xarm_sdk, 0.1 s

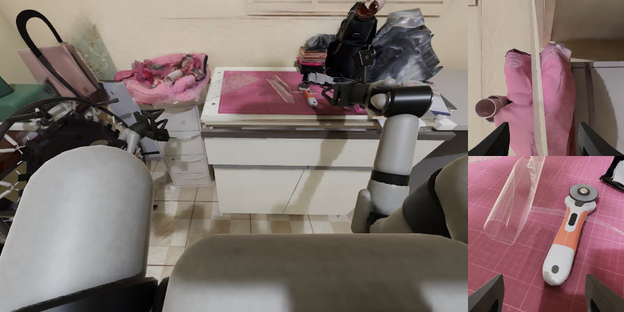R 615 -275 91, 88 31 -35, 33 -94 0, 52. L 630 338 -15, 87 -50 -1, -1 1 -100, 44. Base. Camera 63 60 346, 69 0 -72, 0 -100 0
right.set_servo_cartesian([614.9, -274.9, 90.6, 179.3, -69.7, 20.1])
right.set_gripper_position(490)
left.set_servo_cartesian([630.5, 337.5, -15.1, -90.8, 0.5, -120.0])
left.set_gripper_position(417)
base.move(0.0, 0.0, 0.0)

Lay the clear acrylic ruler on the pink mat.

right.set_servo_cartesian([614.9, -275.0, 90.6, 179.2, -69.8, 20.3])
right.set_gripper_position(493)
left.set_servo_cartesian([635.2, 334.6, -14.4, -90.2, 0.5, -119.9])
left.set_gripper_position(422)
